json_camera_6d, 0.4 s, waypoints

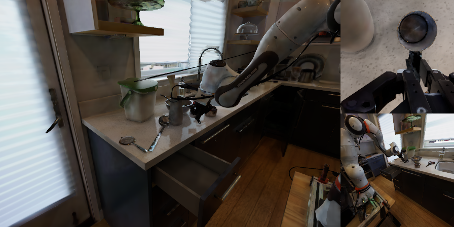R 155 18 938, -13 66 74, 97 -8 25, 17. Camera 417, 1 -93 -36
{"arm": {"position": [0.155, 0.018, 0.938], "rotation": [-0.224, -0.744, 0.630, 0.966, -0.081, 0.247], "gripper": 0.017}}

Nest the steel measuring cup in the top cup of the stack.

{"arm": {"position": [0.248, -0.079, 0.968], "rotation": [0.081, -0.502, 0.861, 0.996, 0.078, -0.048], "gripper": 0.000}}
